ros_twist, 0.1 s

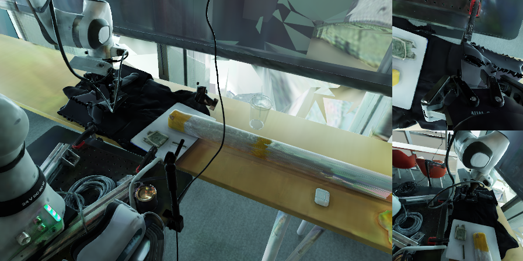R 451 160 126, -17 2 -99, -23 97 6, 53. Camera -152 -544 745, 66 34 -67, 47 -89 0

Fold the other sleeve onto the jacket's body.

twist: {linear: {x: -0.009, y: -0.002, z: -0.048}, angular: {x: 0.00, y: 0.00, z: 0.00}}
gripper: {position: 0.054}
